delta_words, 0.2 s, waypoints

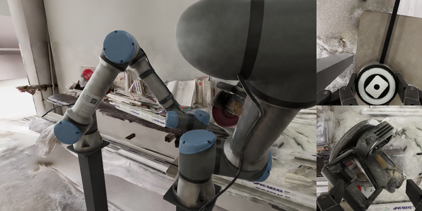R 388 70 789, 27 87 41, 82 2 -57, 88. L 147 573 738, -16 98 6, 34 0 94, 58. Camera 501, 0 29 96, 100 0 0

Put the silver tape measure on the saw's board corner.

L up 1 tipaway 0 close 34
